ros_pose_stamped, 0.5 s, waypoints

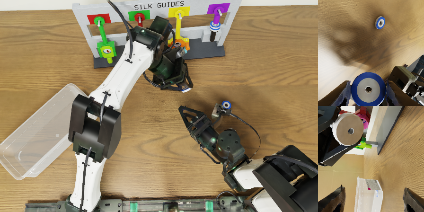R 282 -48 117, 76 61 -20, -6 -24 -97, 57. L 358 -49 150, -23 -63 -74, -1 -76 65, 33. Camera 43 39 904, 32 -1 -95, -2 -100 0
right_pose: {position: {x: 0.2822, y: -0.0479, z: 0.1173}, orientation: {x: -0.722, y: 0.282, z: -0.315, w: 0.548}}
right_gripper: {position: 0.0574}
left_pose: {position: {x: 0.3581, y: -0.0494, z: 0.1500}, orientation: {x: 0.932, y: -0.043, z: -0.106, w: 0.343}}
left_gripper: {position: 0.0329}

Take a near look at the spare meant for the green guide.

right_pose: {position: {x: 0.2820, y: -0.0482, z: 0.1170}, orientation: {x: -0.723, y: 0.281, z: -0.315, w: 0.547}}
right_gripper: {position: 0.0577}
left_pose: {position: {x: 0.3931, y: -0.0764, z: 0.0808}, orientation: {x: 0.867, y: -0.422, z: 0.177, w: 0.196}}
left_gripper: {position: 0.0000}
